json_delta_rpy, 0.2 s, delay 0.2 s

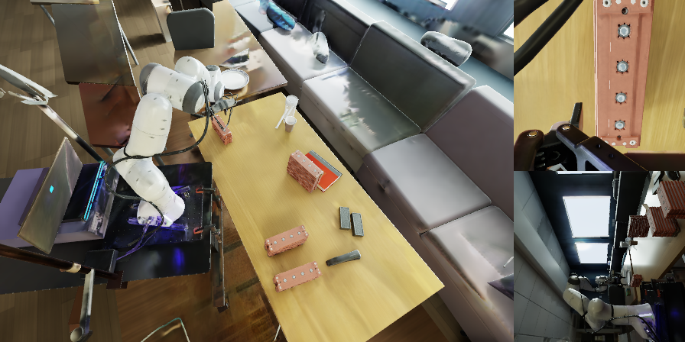R 250 576 157, -3 2 -100, -90 -43 2, 89. Camera 379 -481 1173, 6 53 -84, 100 -10 1

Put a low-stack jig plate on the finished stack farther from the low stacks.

{"arm": {"rotation": {"roll": -0.1, "pitch": 0.2, "yaw": -0.1}}}
